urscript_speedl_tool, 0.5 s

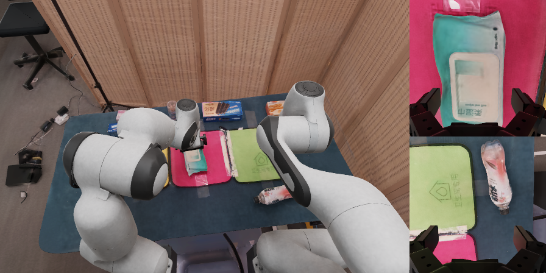R 250 799 421, 0 100 -1, 2 -1 -100, 85. L -79 1021 556, -1 100 0, -98 -1 -18, 80. Camera 1101, -2 85 52, 100 2 0

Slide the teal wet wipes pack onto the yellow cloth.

speedl(in_tool([0.000, 0.000, 0.000, 0.00, 0.00, 0.00]), a=5) # right
rq_move(0) # right
speedl(in_tool([0.000, 0.000, -0.001, 0.00, 0.00, 0.00]), a=5) # left
rq_move(15) # left
